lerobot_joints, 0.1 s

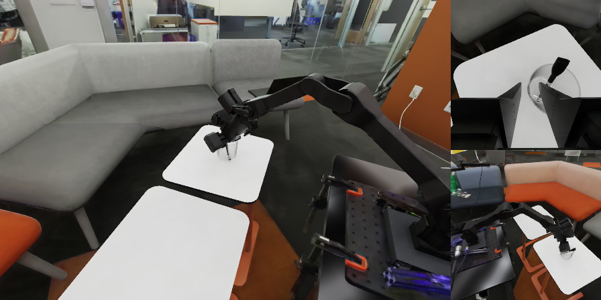R joints -20 153 114 -16 3 3, 580 -218 88, 52 -25 -82, -41 -91 2, 29. Camera 312 417 574, 29 -74 -60, -91 -40 6
{"j1.pos": -19.7, "j2.pos": 153.4, "j3.pos": 113.9, "j4.pos": -15.9, "j5.pos": 3.4, "j6.pos": 2.8, "grip.pos": 34}

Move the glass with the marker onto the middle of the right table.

{"j1.pos": -19.6, "j2.pos": 150.3, "j3.pos": 110.3, "j4.pos": -15.6, "j5.pos": 3.4, "j6.pos": 2.9, "grip.pos": 35}
